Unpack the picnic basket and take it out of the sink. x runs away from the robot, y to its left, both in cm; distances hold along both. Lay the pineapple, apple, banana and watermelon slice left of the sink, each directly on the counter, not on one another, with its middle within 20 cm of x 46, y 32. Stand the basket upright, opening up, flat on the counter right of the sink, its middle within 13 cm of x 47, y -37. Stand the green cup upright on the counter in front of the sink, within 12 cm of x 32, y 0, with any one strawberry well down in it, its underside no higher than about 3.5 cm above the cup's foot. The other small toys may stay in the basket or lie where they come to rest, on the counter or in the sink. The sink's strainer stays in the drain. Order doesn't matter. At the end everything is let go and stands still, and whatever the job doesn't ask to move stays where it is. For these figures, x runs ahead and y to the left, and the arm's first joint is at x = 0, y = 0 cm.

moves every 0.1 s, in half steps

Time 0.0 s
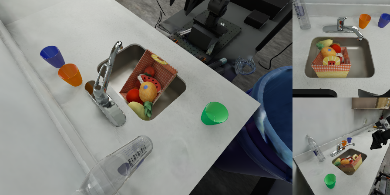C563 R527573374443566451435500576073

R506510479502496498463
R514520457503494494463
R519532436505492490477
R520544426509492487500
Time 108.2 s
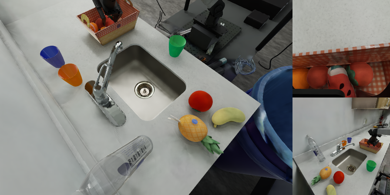C563 R449623425461586534581515556064

R510520499499496492500
R510518497499496494500
R508514497499496494500
R508510497499496494500
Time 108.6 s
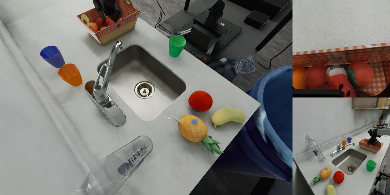C563 R449624425462586534581513557064

R508510497
R504506498
hold
hold
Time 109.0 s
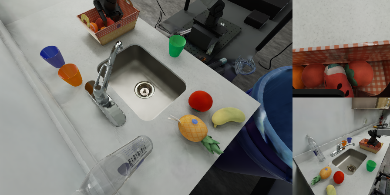C563 R450625425463587533580512558064

hold
R500498500500502502460
R500498500500502502460
R500498500500502500460
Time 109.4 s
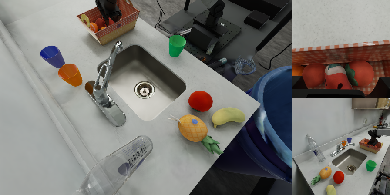C563 R450625425463587533580512558043

R500498500500502500460
R500498500500500502460
R500498500500500502460
R500478500500500504490
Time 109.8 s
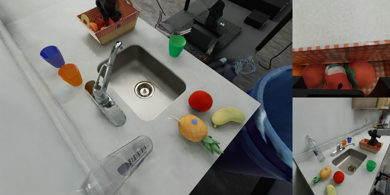C563 R450626425463587533580512558043

R498454500501502508490
R498424500499500512490
R498392500500500518490
R498360500498500524490
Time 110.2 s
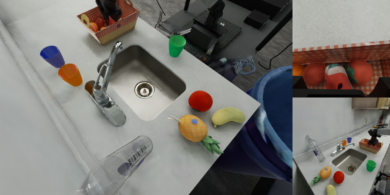C563 R450621425462586533580513558043

R496340500498500528490
R500338500498500528490
R500346500498500528490
R496362500500502526490
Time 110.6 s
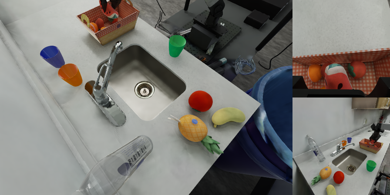C563 R451604425454583532579521558043

R494366499500502526490
R492392501500500524490
R492414499500500520490
R496432498501500516490
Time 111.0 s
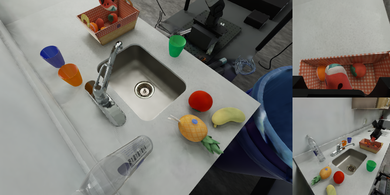C563 R450596425451581532578524558043

R494442499501500514490
R496444498501500514490
R496444498501500514490
R496446498501500512490
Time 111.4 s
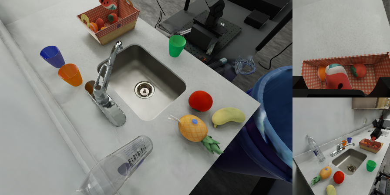C563 R450593425449580532577526558042

R496456498501500510490
R498474498
R502496500
R502510500
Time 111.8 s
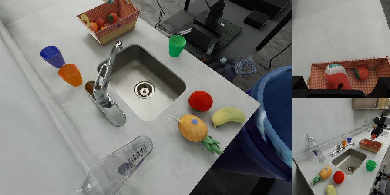C563 R449587425445577533576530558042

R502514500
R502512498
R502512498
R502512500
R502512500
R502512500
R502512500
R502512500
R502510500
R502512500
R502510500
R500510500
